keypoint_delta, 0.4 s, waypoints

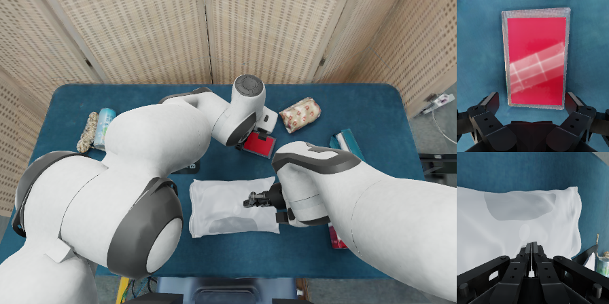R 57 793 165, -68 73 -2, -73 -68 -1, 1. L 54 825 415, 3 100 9, -37 10 -92, 85. Camera 854, -1 92 39, 100 1 0

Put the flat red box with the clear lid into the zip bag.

R500500500497497499504503500 L494496490502500499500500499
